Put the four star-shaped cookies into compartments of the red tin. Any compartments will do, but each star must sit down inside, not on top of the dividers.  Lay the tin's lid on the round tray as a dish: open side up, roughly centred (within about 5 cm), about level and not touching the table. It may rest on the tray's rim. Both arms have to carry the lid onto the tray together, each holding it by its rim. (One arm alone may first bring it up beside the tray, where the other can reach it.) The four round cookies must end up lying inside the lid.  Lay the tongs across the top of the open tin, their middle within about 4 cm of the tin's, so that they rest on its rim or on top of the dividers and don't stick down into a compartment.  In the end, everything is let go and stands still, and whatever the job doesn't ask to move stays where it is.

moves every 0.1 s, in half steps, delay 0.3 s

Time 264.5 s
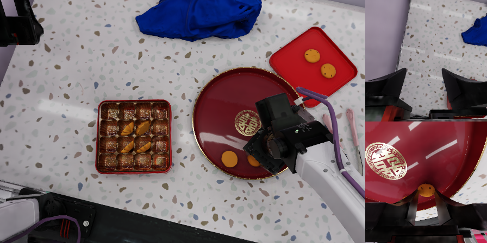C578 R551675271512598514576500434041 L416630329500571570600500500089

R543476559498464491490
R541472573504462493490
R540470581507462496490
R542474584509462497490
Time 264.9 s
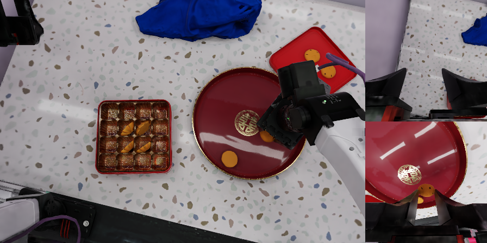C578 R558668283512598518582501442041 L416630329500571570600500500089

R541478585509462497490
R539480585509462497490
R536480590511462499490
R537480593513460500490
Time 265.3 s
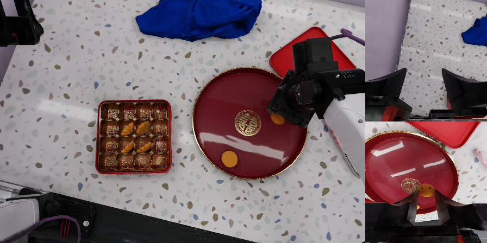C578 R564667296512597522589499455041 L416630329500571570600500500089

R537480591515462500490
R537484591515462500490
R537486593515462498490
R534486596515462498490
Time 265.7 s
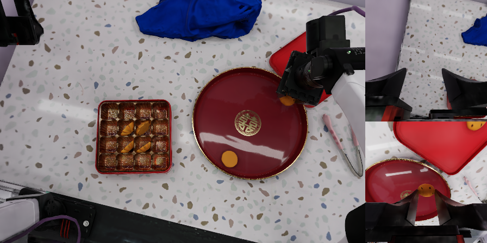C578 R571668308510596527595499469041 L416630329500571570600500500089

R532494589513468500490
R527498577510474501490
R523502561508480502490
R519500548505484504490
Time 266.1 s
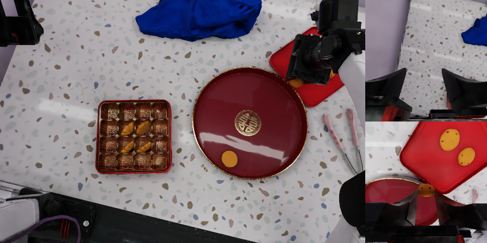C578 R577670322508594533599498483041 L416630329500571570600500500089

R514492536505488504490
R507492525505490504490
R504494516505492504490
R500496513505494504490
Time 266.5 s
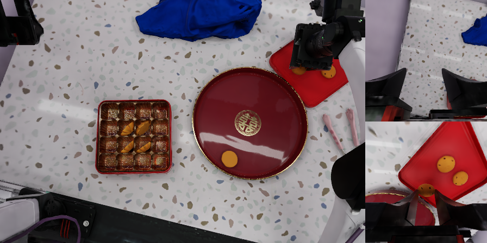C578 R581674330506594534599498489041 L416630329500571570600500500089

R500500515505496504490
R502506515505496506490
R501510517505496506490
R501510517507496504490
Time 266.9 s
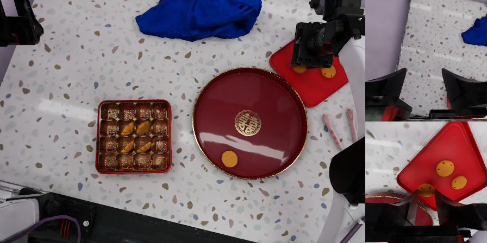C578 R581675330506594534600497491041 L416630329500571570600500500089

R501500517507496504490
R501494517509496505490
R501488517507496504490
R502488515507496504490
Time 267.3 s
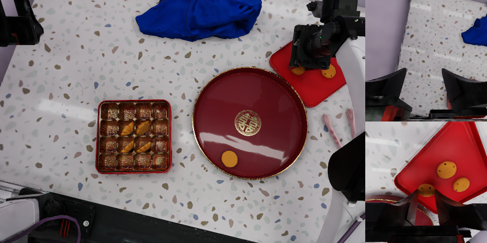C578 R581678330506594533600497491041 L416630329500571570600500500089

R500490515507496504490
R502488515507496504490
R500488515507498504490
R500488513506498502490
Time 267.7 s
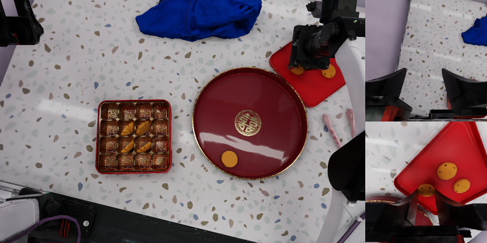C578 R581678331505594533600498491041 L416630329500571570600500500089

R499488510
R497488510
R498492506
R499494504
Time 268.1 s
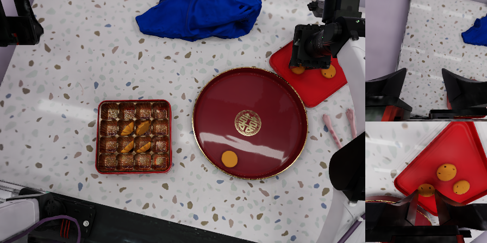C578 R582678332503594535600499492041 L416630329500571570600500500089

hold
hold
hold
hold
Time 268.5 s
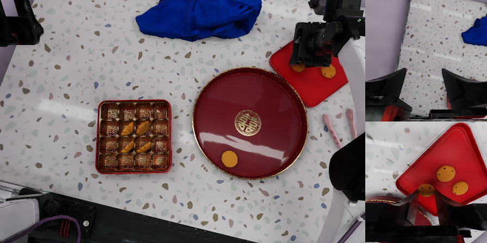C578 R582677333503593536600500492041 L416630329500571570600500500089

hold
R501512496
R499524496
R499522496
R500522492
R500516492498500501514
R500514492498500501510
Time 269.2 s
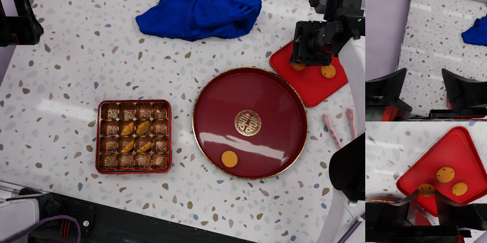C578 R582677333503593537600500492041 L416630329500571570600500500089

R499514489496500501508
R498516487
R499512489
R500508492
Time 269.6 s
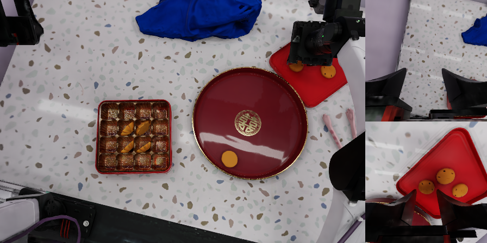C578 R582678334503593538600500492051 L416630329500571570600500500089

R501500498
R499480498
R498460499
R494432492
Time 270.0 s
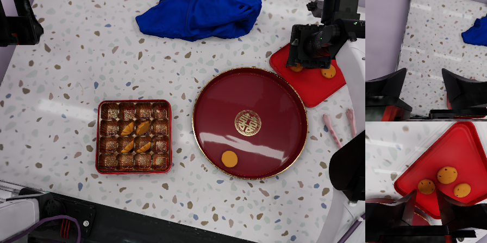C578 R582680332503593536600500492051 L416630329500571570600500500089

R489406486
R474410463500504500500
R460418438498506501500
R446420423496510501500
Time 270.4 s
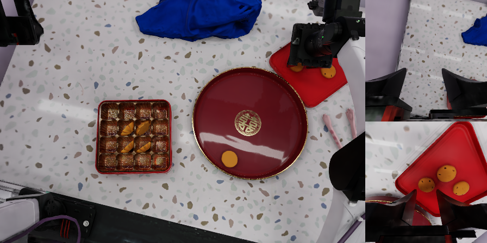C578 R582676332503593535600500492051 L416630329500571570600500500089

R439424419498512501507
R440436423498516499507
R447454419494518498505
R450462422496520499500
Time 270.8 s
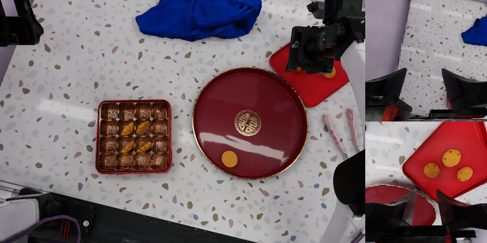C578 R575668323501595532600501492052 L416630329500571570600500500089

R452464423496520499500
R453464421496522499500
R451462427499522498500
R452464425499522498500
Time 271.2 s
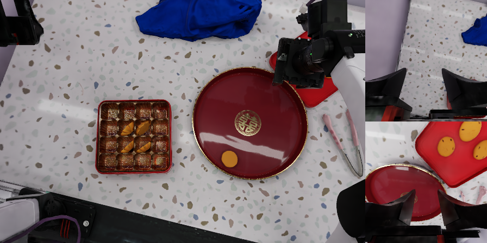C578 R565666310502596526599502487057 L416630329500571570600500500089

R451470420497520497500
R453474419494522498500
R454476417494522498500
R455480413492522498500
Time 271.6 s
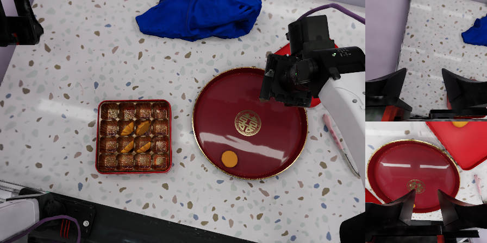C578 R556664299503597524598502481057 L416630329500571570600500500089

R456486411491522495500
R457490414491522495500
R457496414491522495500
R477494437495520494500
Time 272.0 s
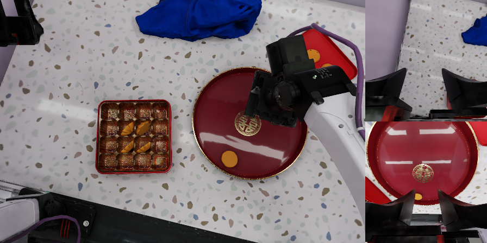C578 R547663287503598520597502475057 L416630329500571570600500500089

R480504442497518495500
R483510447499516496500
R480516448500514494500
R477514458502510494500
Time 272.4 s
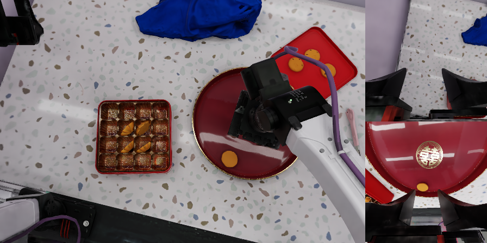C578 R540664277503599516595502470057 L416630329500571570600500500089

R485502479506510495500
R496504493507510496500
R502506499507508496500
R502510499507506496500
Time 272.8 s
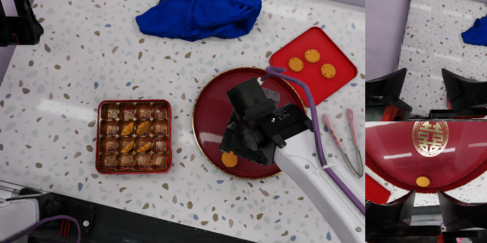C578 R536669268505599511595499467057 L416630329500571570600500500089

R502508499507504496500
R502506501507504496500
R502506501507504496500
R502506501507504496500
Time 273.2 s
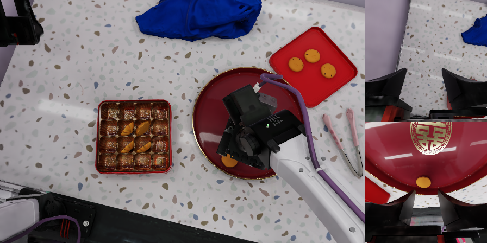C578 R535672267505599512594500466057 L416630329500571570600500500089

R502506501506504493500
R504500501506504493500
R505496504506504493500
R508496502504504495500
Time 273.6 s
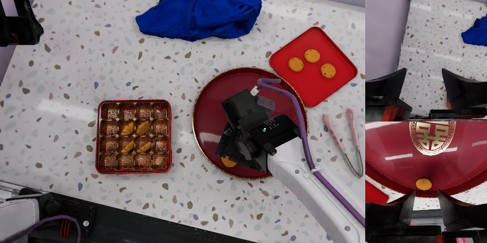C578 R535675267504599513594500465057 L416630329500571570600500500089

R508496500504504495500
R509494498502504494500
R509494498502504494500
R509494498502504494500
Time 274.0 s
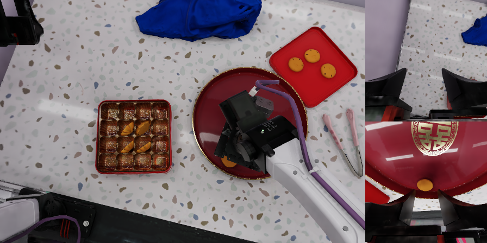C578 R534675267504599514594501465057 L416630329500571570600500500089

R507494498
R506494495
R504494495
R501494496
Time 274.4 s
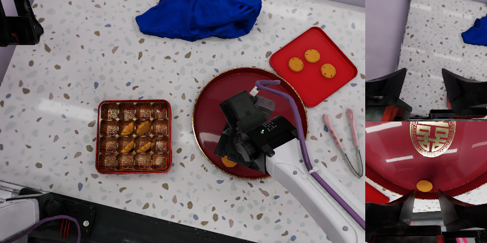C578 R535675268506599515593500464057 L416630329500571570600500500089

R501496498
hold
hold
hold
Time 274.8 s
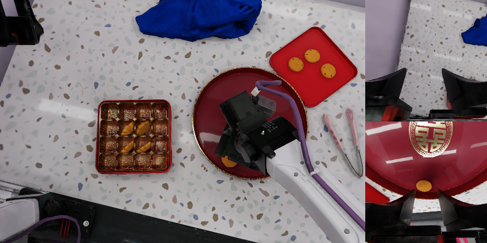C578 R535674268507599515593499463057 L416630329500571570600500500089

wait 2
R489504503
R482508505
R482520503
R488530505
R494540507
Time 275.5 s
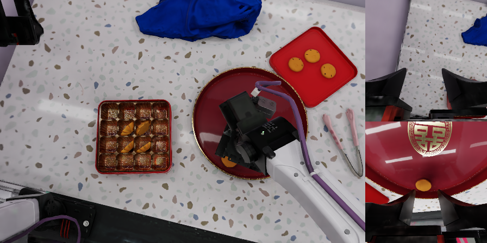C578 R535674267507599515593499464057 L416630329500571570600500500089

R496550507
R499552504
R499550502
R499540504
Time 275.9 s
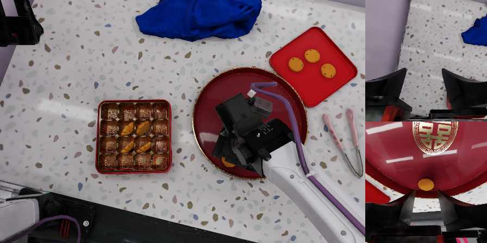C578 R533676267506599516593500464057 L416630329500571570600500500089

R499536504
R499532502
R500530500
R500528500499500498492
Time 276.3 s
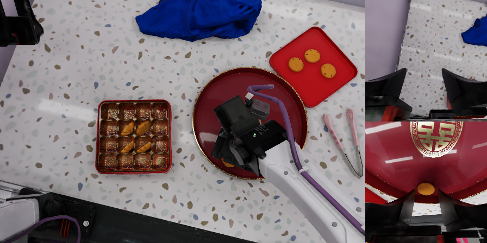C578 R533679267506599516593500464057 L416630329500571570600500500089

R500528500497500497492
R501528498497500497494
R503524497
R500500500500500500500
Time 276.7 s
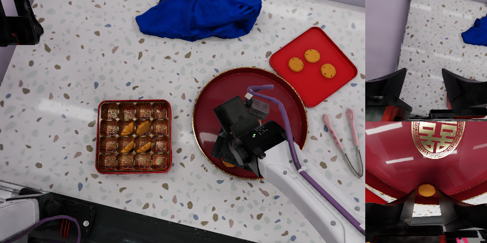C578 R533680268506598516593500464050 L416630329500571570600500500089

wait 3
R502500499498500499508
R503498497498500499508
R503504497498500499506
R503510497
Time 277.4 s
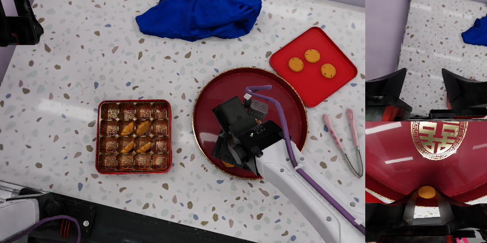C578 R533681268507599516593499464051 L416630329500571570600500500089

R503514497
R503516497
R503516497
R503516497
R503516497498500499492
R503516497498500499492
R503516497498500499494
R503516497
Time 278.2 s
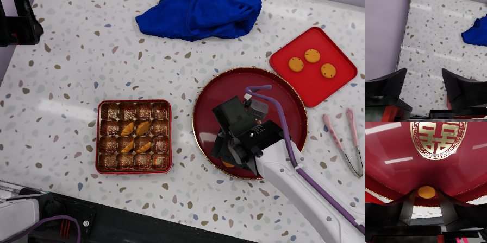C578 R533681268507599516593500464055 L416630329500571570600500500089

R504516495
R503516497
R504516495498500499480
R504516495498500499480
R503516497498500499486
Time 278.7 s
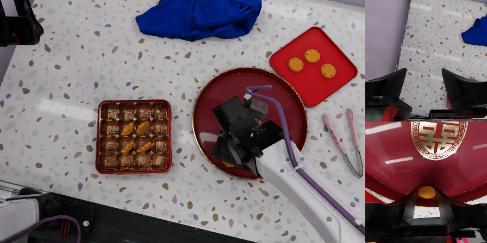C578 R533681268507599516593500464050 L416630329500571570600500500089

R503516497498500499490
R503516497498500499490
R504516495498500499490
R503490497
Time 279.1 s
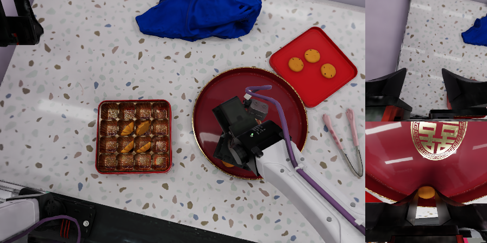C578 R533681268507598516593499464041 L416630329500571570600500500089

R503464497
R525438516
R545410537500498500490
R560408558502494501490
R571420563504488501490
R567440549502482501490
R564456544498478499490
R562464550498478501490
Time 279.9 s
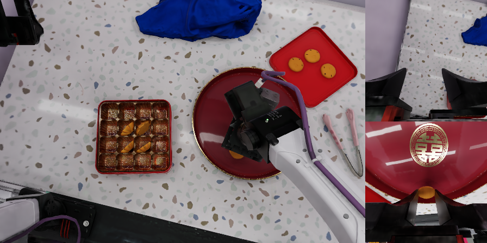C578 R540672276508598517593499462041 L416630329500571570600500500089

R557470553497478503490
R560478556499478504490
R560480556499476504490
R557480555501478504490
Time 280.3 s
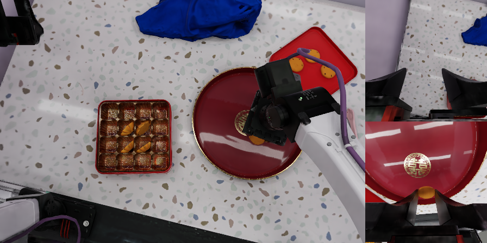C578 R551668283508598517595498468041 L416630329500571570600500500089

R557480559501478504490
R559482560501478504490
R558482557501478504490
R560486558501478502490
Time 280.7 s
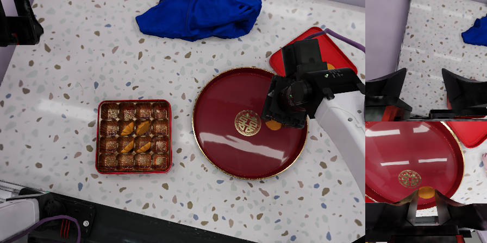C578 R561668292507598517596498474041 L416630329500571570600500500089

R560486556501478504490
R556486557501478504490
R560488558501478504490
R562492556501478504490
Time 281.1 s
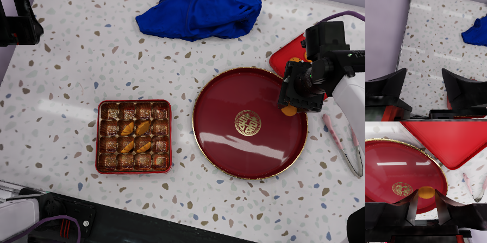C578 R572669301507598518598497480041 L416630329500571570600500500089

R557492553501480504490
R555500548501482504490
R545504539501486504490
R538506532500488506490
